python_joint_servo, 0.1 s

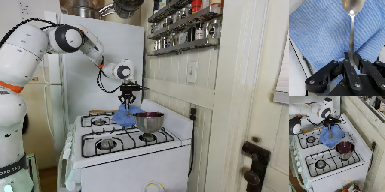R joints 20 29 -2 -92 5 125 -47, 661 238 80, 4 7 -100, -89 46 0, 18. Camera 76 -655 358, 63 75 -18, 77 -64 3
arm.servo_j([0.356, 0.506, -0.033, -1.609, 0.091, 2.180, -0.824])
arm.gripper.move(0.018)

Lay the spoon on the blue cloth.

arm.servo_j([0.355, 0.494, -0.032, -1.627, 0.094, 2.187, -0.826])
arm.gripper.move(0.000)
